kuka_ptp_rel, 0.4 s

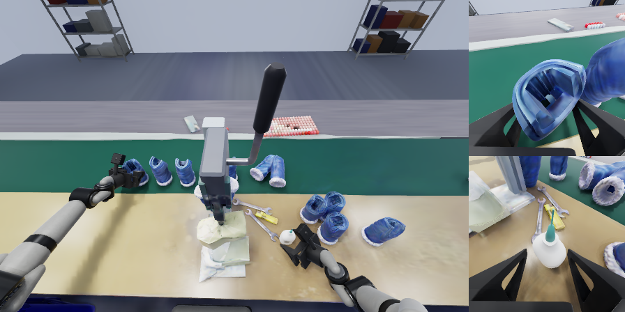R joints -46 58 -104 -57 73 -46 -31, 380 -345 32, 57 59 -57, 72 -70 0, 71. L joints -26 30 -19 -63 33 17 -13, 643 312 75, 81 -18 -56, -21 -98 1, 73. Camera 172 -161 739, 65 3 -76, 2 -100 -2

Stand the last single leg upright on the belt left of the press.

R: PTP_REL {A1 0.18, A2 -0.11, A3 0.18, A4 0.39, A5 -0.16, A6 -0.36, A7 -0.48}
R: GRIP(16.2)
L: PTP_REL {A1 -0.11, A2 -0.04, A3 0.09, A4 0.02, A5 -0.02, A6 -0.10, A7 -0.07}
L: GRIP(89.8)
